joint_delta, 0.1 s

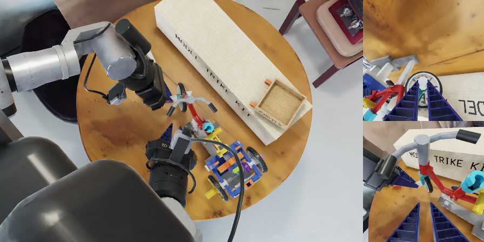R joints -25 -20 83 -87 42 40 8, 269 100 160, 63 55 -54, 51 -83 -25, 21. L joints -10 34 -23 -85 56 56 -72, 313 174 118, 14 -40 -91, 49 82 -28, 16. Camera 166 -33 1312, 11 12 -99, 74 -67 0

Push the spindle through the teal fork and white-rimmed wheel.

R500500500500500500500501 L567476516439418447413484
